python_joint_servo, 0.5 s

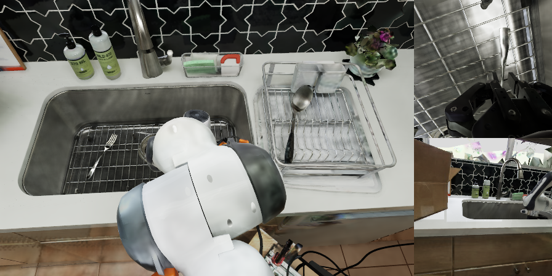R joints -18 34 -14 -123 26 147 -79, 434 -278 -197, -7 14 -99, -42 89 16, 25. Camera 154 -13 741, 33 -40 -86, -76 -65 1
arm.servo_j([-0.317, 0.587, -0.246, -2.153, 0.451, 2.565, -1.384])
arm.gripper.move(0.025)

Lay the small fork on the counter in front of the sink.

arm.servo_j([-0.318, 0.588, -0.243, -2.155, 0.452, 2.569, -1.385])
arm.gripper.move(0.000)
